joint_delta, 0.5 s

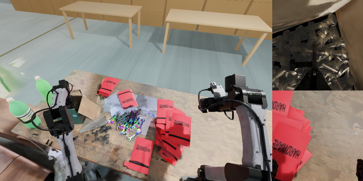R joints -13 76 99 -84 -7 -12, 274 -347 323, 50 2 -87, 1 -100 -1, 94. L joints 19 140 130 -65 -7 -53, 499 506 77, 19 21 -96, 94 -32 12, 7. Camera -123 46 867, 70 -3 -71, -5 -100 0

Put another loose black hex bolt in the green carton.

L502492496503502501518
